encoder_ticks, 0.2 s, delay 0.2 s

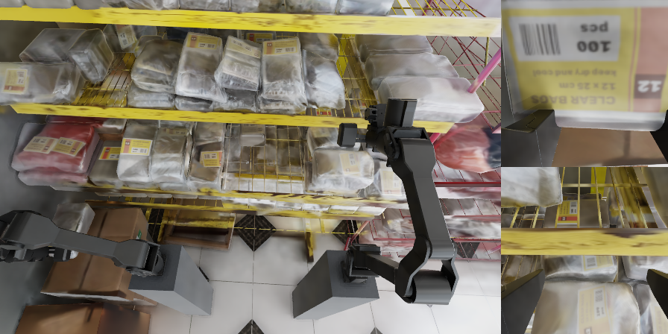R joints 0 64 71 -46 0 1, 326 -311 294, 79 -1 -62, -1 -100 -1, 86. L joints 88 140 87 -37 17 87, 63 724 -110, 30 -1 -95, 2 -100 2, 57. Camera -191 0 867, 56 2 -83, 3 -100 0
2045,2774,2859,1527,2049,2054,86,3054,3646,3036,1629,2246,3042,57

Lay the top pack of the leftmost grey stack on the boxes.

2045,2774,2859,1527,2049,2054,86,3020,3769,3050,1753,2304,3003,17
